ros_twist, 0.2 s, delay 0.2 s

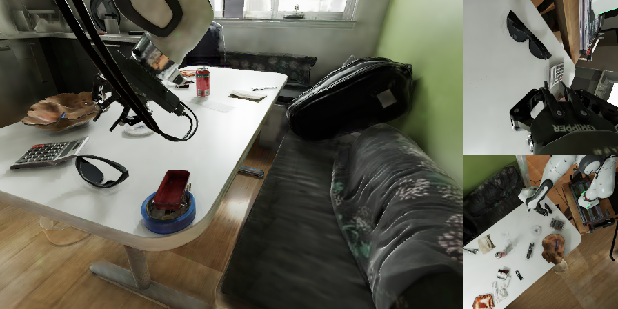R 448 33 103, -52 44 -73, -56 47 69, 35. Camera 263 -508 317, 66 55 -51, 65 -76 3

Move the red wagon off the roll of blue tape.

twist: {linear: {x: 0.017, y: -0.137, z: -0.002}, angular: {x: -0.29, y: -0.34, z: -0.08}}
gripper: {position: 0.034}
